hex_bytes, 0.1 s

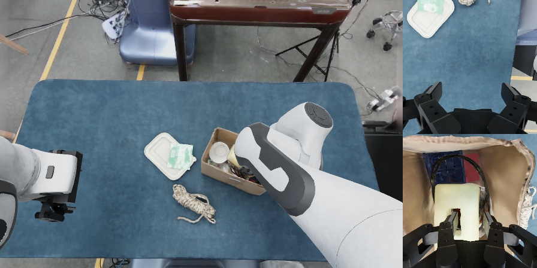R 157 733 202, -28 96 -6, -47 -19 -86, 39. L -296 560 91, 2 100 3, 2 3 -100, 85. Camera 870, 1 92 39, 100 -1 0

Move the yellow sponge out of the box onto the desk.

8028017FB8008008008A9800800800800800800004
